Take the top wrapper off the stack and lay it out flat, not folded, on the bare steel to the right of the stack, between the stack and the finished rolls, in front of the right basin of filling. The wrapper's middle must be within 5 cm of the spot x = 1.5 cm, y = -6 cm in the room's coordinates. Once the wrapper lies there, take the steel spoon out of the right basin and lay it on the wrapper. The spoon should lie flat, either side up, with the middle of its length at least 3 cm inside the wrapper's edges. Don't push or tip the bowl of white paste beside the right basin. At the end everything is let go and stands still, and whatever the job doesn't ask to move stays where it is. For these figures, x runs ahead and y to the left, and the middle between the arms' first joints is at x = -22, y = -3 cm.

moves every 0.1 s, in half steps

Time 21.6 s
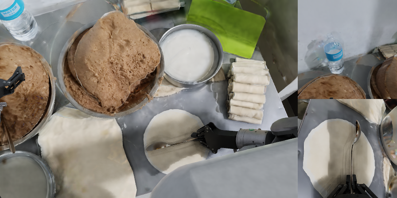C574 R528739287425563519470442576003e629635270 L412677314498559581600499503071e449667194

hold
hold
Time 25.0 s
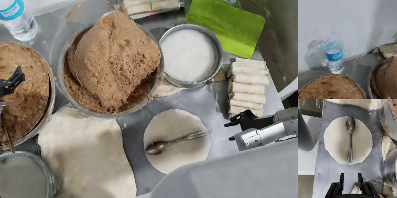C574 R548711285445584504471477593028e643604261 L412677314498559581600499503071e449667194

done
